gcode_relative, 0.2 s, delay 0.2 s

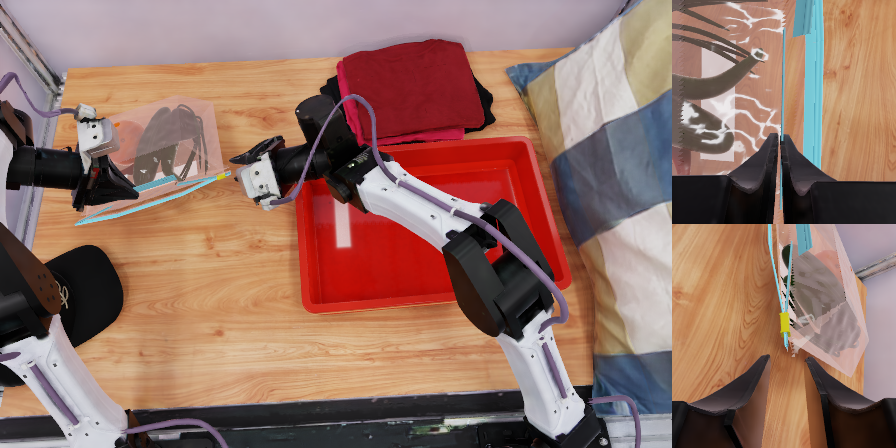R 440 156 130, 1 96 -29, 70 20 68, 25. L 411 330 125, 15 -80 -58, -96 -25 10, 2. Camera 11 17 866, 40 -2 -92, -5 -100 0

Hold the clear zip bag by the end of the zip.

T1 G91 G1 X0.0 Y1.4 Z-0.2 A0.0 B0.0 C0.0 S23.7
T2 G91 G1 X0.0 Y0.0 Z0.0 A0.0 B0.0 C0.0 S0.0
